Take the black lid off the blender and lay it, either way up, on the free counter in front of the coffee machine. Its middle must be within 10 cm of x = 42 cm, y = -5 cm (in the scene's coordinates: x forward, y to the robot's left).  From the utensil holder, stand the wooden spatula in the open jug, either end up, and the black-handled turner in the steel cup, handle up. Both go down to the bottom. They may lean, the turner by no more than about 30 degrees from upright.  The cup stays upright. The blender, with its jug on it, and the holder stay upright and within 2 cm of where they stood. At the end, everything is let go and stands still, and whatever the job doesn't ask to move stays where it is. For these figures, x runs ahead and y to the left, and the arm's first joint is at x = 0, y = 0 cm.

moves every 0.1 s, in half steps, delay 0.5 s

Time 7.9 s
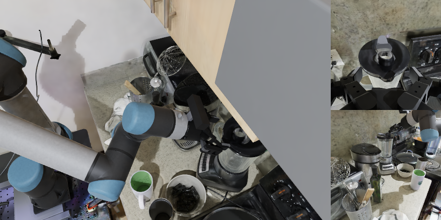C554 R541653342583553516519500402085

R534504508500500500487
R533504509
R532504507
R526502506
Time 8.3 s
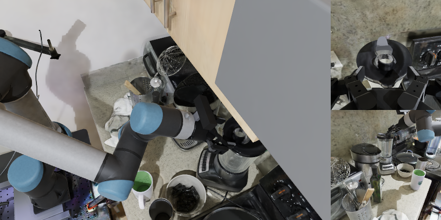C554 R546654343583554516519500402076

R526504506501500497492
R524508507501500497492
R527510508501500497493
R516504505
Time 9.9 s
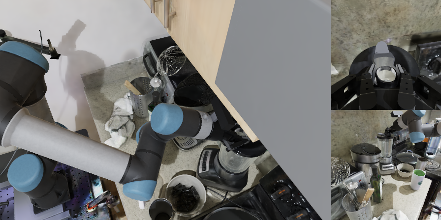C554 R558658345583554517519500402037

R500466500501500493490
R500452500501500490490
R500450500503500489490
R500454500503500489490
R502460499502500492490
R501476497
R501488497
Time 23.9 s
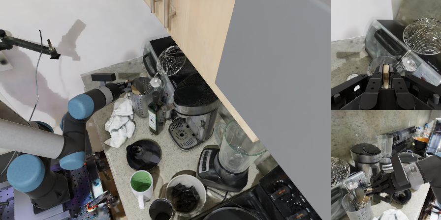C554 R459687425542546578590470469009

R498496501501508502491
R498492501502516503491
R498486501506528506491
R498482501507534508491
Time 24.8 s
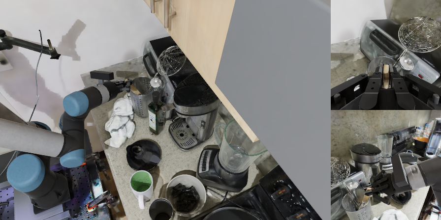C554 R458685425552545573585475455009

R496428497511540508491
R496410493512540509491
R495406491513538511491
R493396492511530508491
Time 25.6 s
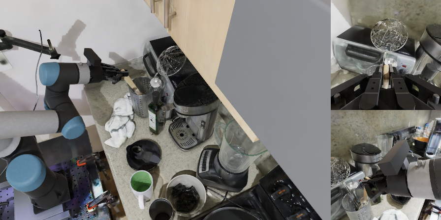C554 R457667424577547543552492415009

R489390492
R494396469509502492491
R498400446510506485491
R502410417514510476491
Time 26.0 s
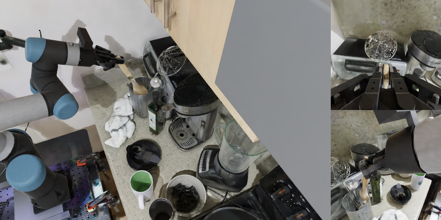C554 R456648422580548537544497410009

R504416404514512472491
R504422392516514468491
R505422394516514468491
R503426400515512469491
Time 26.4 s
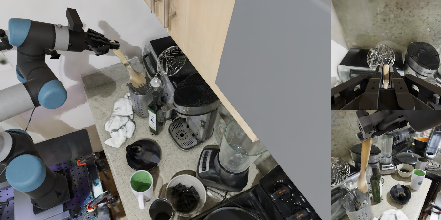C554 R454629417582543538542500409009

R504430404514512472491
R501446424511510478491
R500460443507508484491
R499480473502504492491
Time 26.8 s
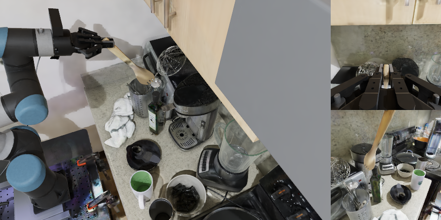C554 R455614399591523534535501406009

R500492488
hold
hold
hold
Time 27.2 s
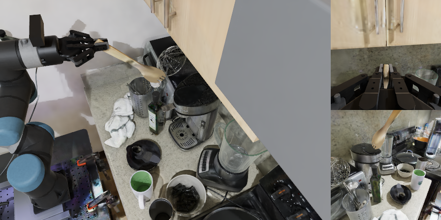C554 R456603384595507529529503404009

hold
R519498496
R566492479499504498491
R631488452499512498491
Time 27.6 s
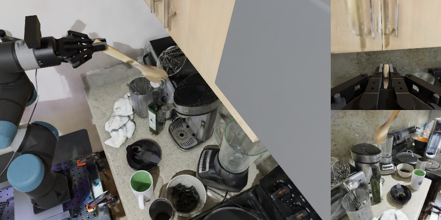C554 R455602383596505528528503404009

R688490418500518496491
R718502382498520497491
R721518351497518495491
R698530339497518495491
R653536352498516497491
R595526396499510498491
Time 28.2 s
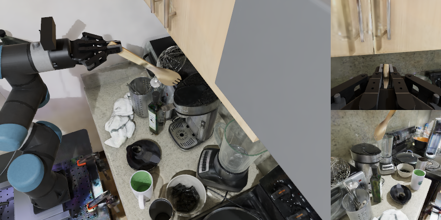C554 R475601375597504523522503403009

R542512452
R509498488
R500496500
R500496500
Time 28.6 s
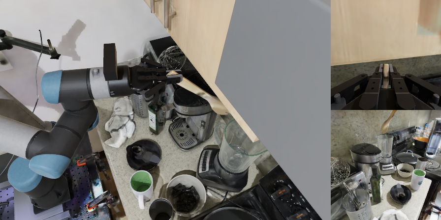C554 R512606348599501511511501401009

R500496500
R500496500
hold
hold
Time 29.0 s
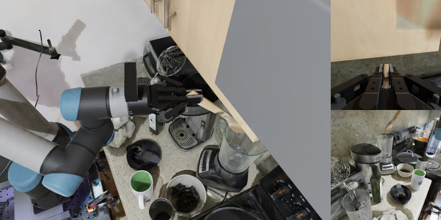C554 R517608342600501510510500400009

hold
hold
R536532498500502512491
R607616500498502538491
R664700511496500562491
R642700521494498558491
R572612517494498531491
R517532506498500508491
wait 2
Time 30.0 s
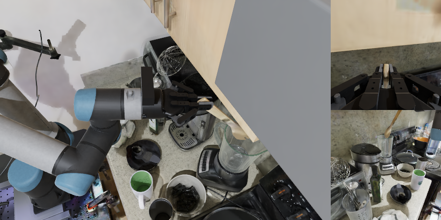C554 R533626342597521509509501400009

hold
hold
R503512501
R505524502
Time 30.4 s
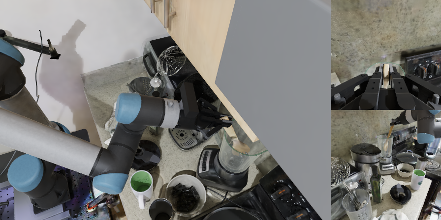C554 R542640344593534509509501400009

R505524502
R505526502
R505528502
R504524500499500503516
R502514499499500503516
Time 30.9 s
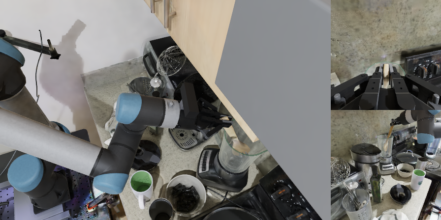C554 R543641344594534509509500400009

R500506500500500500516
R498504501500500500507
R498504501
R500506500
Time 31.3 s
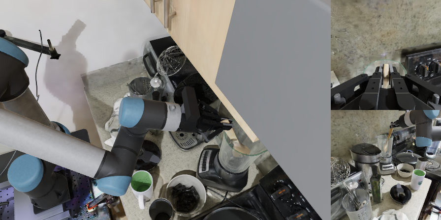C554 R544645344594534508509500400009

hold
hold
hold
hold
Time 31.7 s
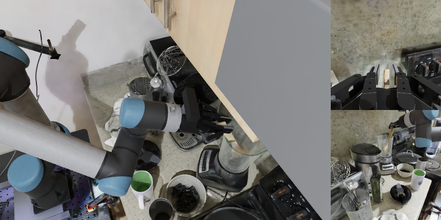C554 R544645344593535508509500400025

hold
R486490499500500500518
R473480497500500500518
R456464495500500500540
R449458494500500500533
R451460495500500500540
R461470496500500500531
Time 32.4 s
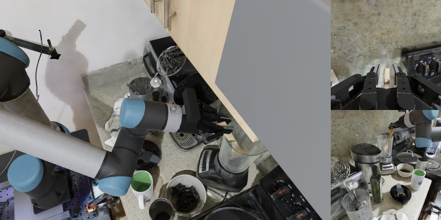C554 R543645344593535508509500400025

R480484497500500500518
R492492498500500500505
hold
hold
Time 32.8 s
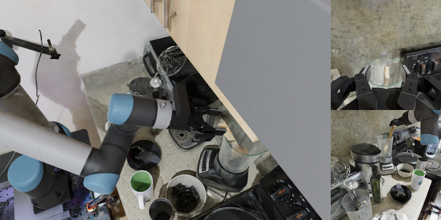C554 R535639344593535509509500400067

hold
hold
hold
hold
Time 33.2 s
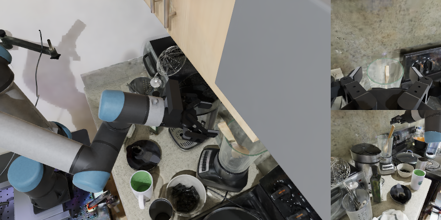C554 R532637343593535509509500400085

hold
R484498520499498498500
R442502572499494498500
R378508635500490500500
R314520680500484500500
R265536686500482500500
R242554665499480498500
R243568626501480497500
R269574583501482497500
R316568548502486499500
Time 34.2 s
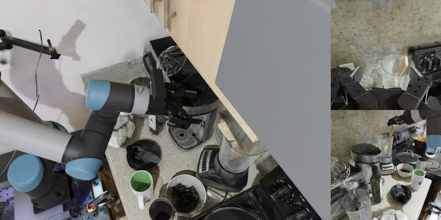C554 R514638363593535514515500401085

R385546523502490499500
R450524509
R489508501
R500504500
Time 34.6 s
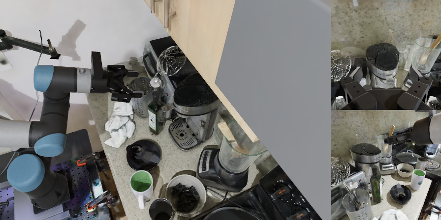C554 R467649389591534526527499404085

R500504500
R498504501
R498504501
hold
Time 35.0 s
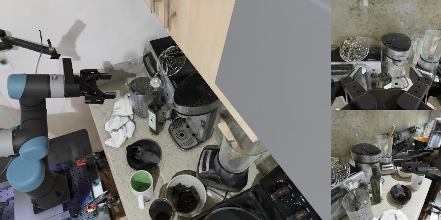C554 R453654392590533530532500405085

hold
hold
R503506505
R506518519502498503500
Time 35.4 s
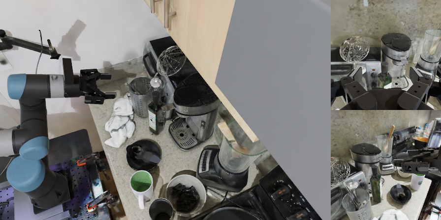C554 R453654392590533530532500405085

R512536542503496505500
R515556563505492509500
R511574581505490509500
R502588590506490510500
R489598595506490510500
R478602592504490511500
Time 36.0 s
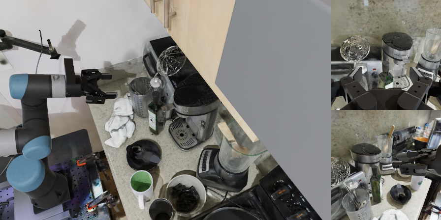C554 R454657395589534531533502405085

R467600585503490510500
R464590571502490508500
R466570554503492505500
R477544533502496503500
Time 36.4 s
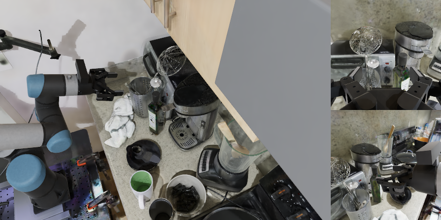C554 R455672411584538538538507408085

R490520515
R499504503
hold
hold
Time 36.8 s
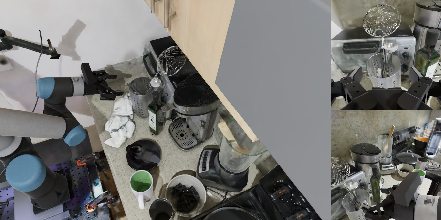C554 R449689424580542544543511411085

hold
R510504506500500500479
R519510510500500500479
R523514512500500500479
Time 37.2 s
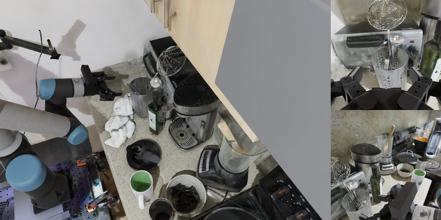C554 R447692426579542544544512411085

R525512511500500500469
R526512513500500500474
R528512514500500500475
R527512515499500498490
R522508511
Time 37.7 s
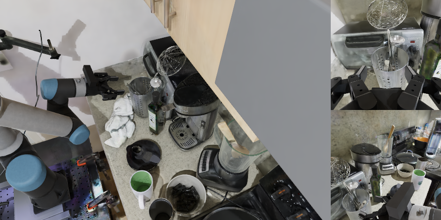C554 R450694427579542544544512411064

R523508512500500500490
R524510514502500499490
R520508512502500499491
R510504506500500500471
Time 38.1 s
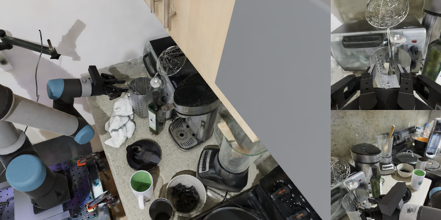C554 R454696430579543544544512411038

R505498502500500500472
R504498503500500500472
R503496501502500499483
R503498501500500500493
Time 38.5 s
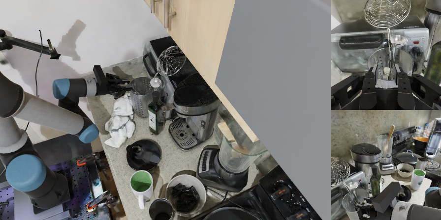C554 R458698432579542544544512411028

R501498502500500500493
R500498500500500500494
R500498500
hold
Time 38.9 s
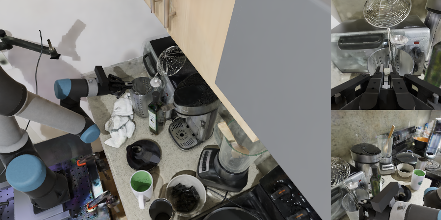C554 R458698432579542544544512411007

hold
hold
R496478497
R494456497
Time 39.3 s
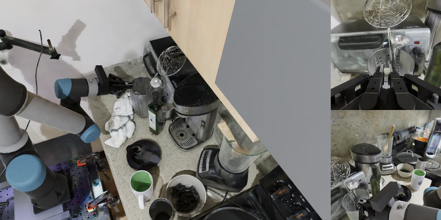C554 R458698432579542544544512411007

R490430494
R488422495
R488414495
R488414495
R490412494
R487410493
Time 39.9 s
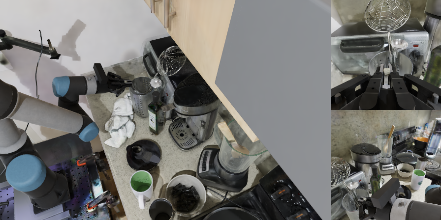C554 R457692431579543544544512411007

R489404492
R486398492
R488394491
R487394489
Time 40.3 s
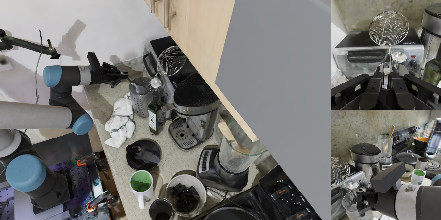C554 R455676430579542544544512411007

R487400468
R487406448
R486416421
R485424408
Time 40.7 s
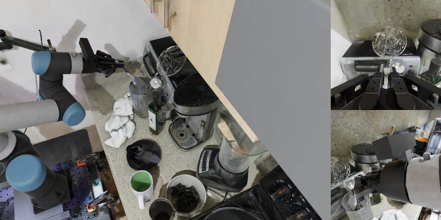C554 R453658429579542544544512411007

R484428397
R485430396
R486432400
R487434407
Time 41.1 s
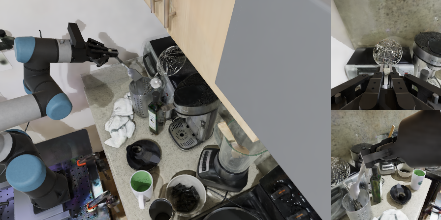C554 R450641420579542544544512411007

R490448428
R492460445
R496480472
R499490489
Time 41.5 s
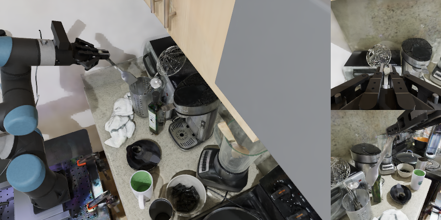C554 R448628401579542544544512411007

hold
hold
hold
hold
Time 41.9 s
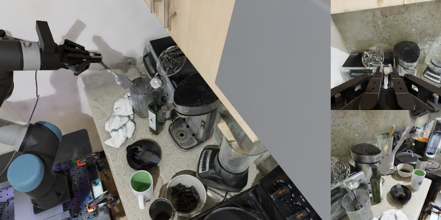C554 R446621390579542544543512411007

R515502489498502501494
R550506463493508504494
R597512423487516510494
R637520375482524517494
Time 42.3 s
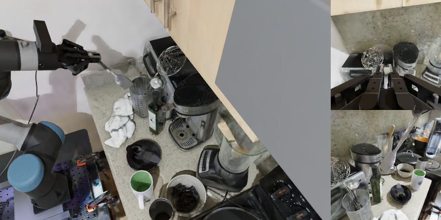C554 R446621390579542544544512411007

R659528329480530525494
R660538287480534530494
R644548254483532530494
R615556239487530530494
R582558241491526528494
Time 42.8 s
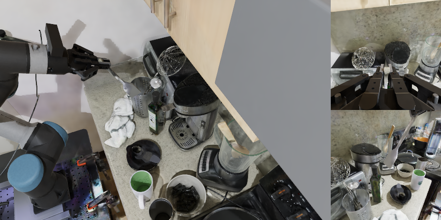C554 R460622378580549534535507407007

R551556268496522525494
R525546312497516520494
R509530381500510512494
R503514448498504505494
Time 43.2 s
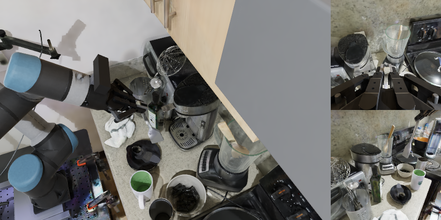C554 R487631335574566512515501401007

R500504488
hold
hold
hold
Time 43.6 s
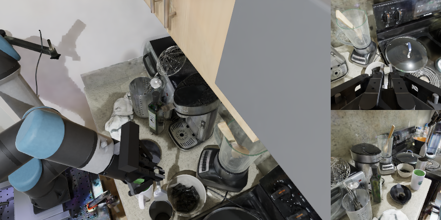C554 R494639299565576502503500400007

R503512496
R509548491
R516598484
R516642484
